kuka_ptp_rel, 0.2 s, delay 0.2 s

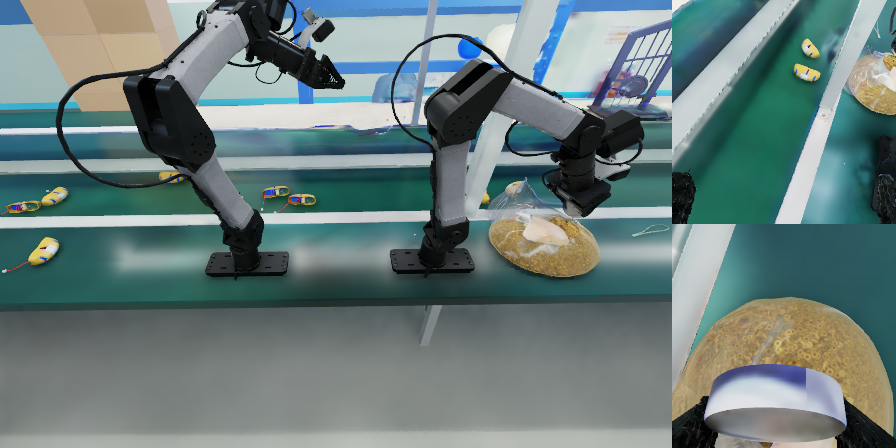R joints -84 78 56 -37 -6 -8, 56 -565 137, 17 -50 -85, -96 -28 -3, 57. L joints -24 71 92 -61 40 22, 227 9 380, 26 -82 -51, -93 -36 10, 90. Camera -525 2 587, 76 1 -65, -1 -100 -2

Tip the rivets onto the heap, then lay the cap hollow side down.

R: PTP_REL {A1 0.53, A2 6.26, A3 7.76, A4 -7.47, A5 1.01, A6 0.34}
R: GRIP(46.7)
